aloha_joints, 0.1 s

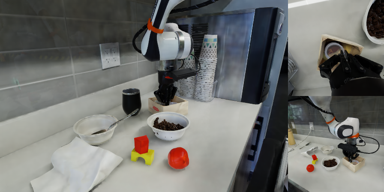R joints 12 23 -26 -130 22 150 -27, 513 -145 39, 1 2 -100, 10 99 2, 8. Camera 89 454 339, 64 -70 -32, -74 -67 -4
[0.207, 0.402, -0.460, -2.270, 0.385, 2.613, -0.472, 0.10]

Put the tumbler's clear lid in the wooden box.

[0.207, 0.402, -0.460, -2.270, 0.385, 2.613, -0.472, 0.26]
